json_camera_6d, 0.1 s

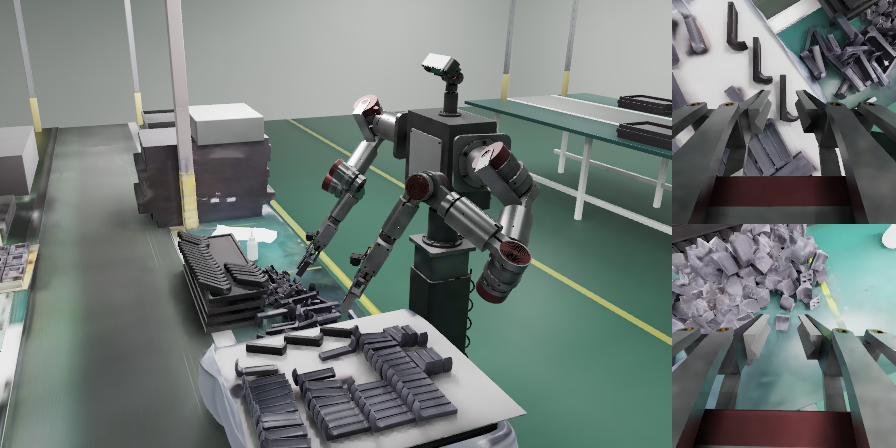R -118 151 2034, -54 79 28, -2 -34 94, 35. L 26 195 1508, -46 80 39, 19 -34 92, 31. Camera 888, 0 -94 -34
{"right": {"position": [-0.118, 0.151, 2.034], "rotation": [-0.840, -0.504, -0.200, -0.017, -0.345, 0.939], "gripper": 0.035}, "left": {"position": [0.026, 0.195, 1.508], "rotation": [-0.867, -0.498, -0.002, 0.193, -0.339, 0.921], "gripper": 0.031}}

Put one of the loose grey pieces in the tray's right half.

{"right": {"position": [-0.127, 0.166, 2.039], "rotation": [-0.841, -0.504, -0.198, -0.015, -0.344, 0.939], "gripper": 0.034}, "left": {"position": [0.026, 0.196, 1.509], "rotation": [-0.867, -0.498, -0.002, 0.193, -0.339, 0.921], "gripper": 0.032}}
